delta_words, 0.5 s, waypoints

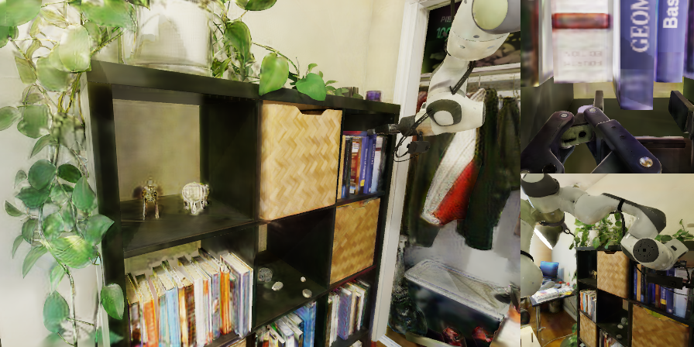R 461 16 1056, -61 21 77, -78 -1 -62, 65. Camera -103, 1 19 98, 100 -3 0

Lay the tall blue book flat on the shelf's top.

R left 6 down 1 away 12 cw 1 close 15
